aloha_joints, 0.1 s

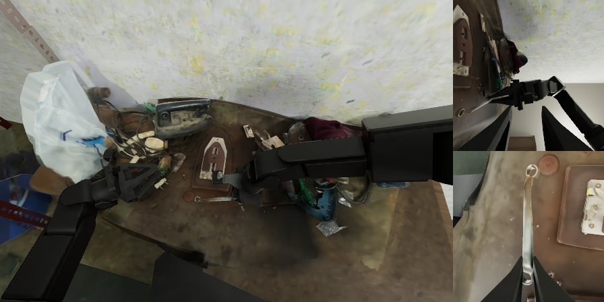R joints -54 25 108 -90 -54 13 38, 392 -6 63, -12 41 -91, 99 1 -13, 11. L joints -12 -24 0 89 114 -14 -65, 423 196 178, 42 -91 1, -1 0 100, 34. Torso joints 120. Base. Camera 219 23 633, 50 -1 -87, 0 -100 1
[-0.218, -0.422, -0.001, 1.552, 1.996, -0.248, -1.141, 0.34, -0.946, 0.432, 1.877, -1.575, -0.950, 0.219, 0.671, 0.11, 0.120, 0.000, 0.000, 0.000]

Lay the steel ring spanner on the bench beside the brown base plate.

[-0.218, -0.422, -0.001, 1.552, 1.996, -0.248, -1.141, 0.35, -0.939, 0.395, 1.878, -1.515, -0.950, 0.266, 0.642, 0.05, 0.120, 0.000, 0.000, -0.001]
